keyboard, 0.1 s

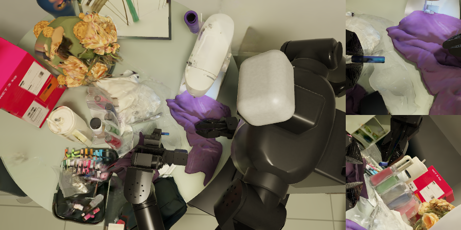R 105 1105 266, -100 2 -4, -2 57 82, 27. L -56 1081 240, 12 84 52, -9 54 -84, 9. Camera 1258, 0 96 28, 100 0 0

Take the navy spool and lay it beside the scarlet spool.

R> a5 s2 L> d4 w1 i1 e2 j2 x9
